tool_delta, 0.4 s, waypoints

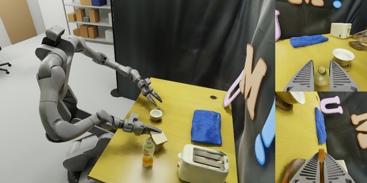R 139 865 800, 96 27 -1, 26 -94 -22, 9. L 165 882 1133, 60 36 -72, -77 -1 -64, 54. Base. Camera 954, 0 56 83, 100 0 0

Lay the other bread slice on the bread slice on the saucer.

R499491502500501499500 L500500500500500500501 B500500500
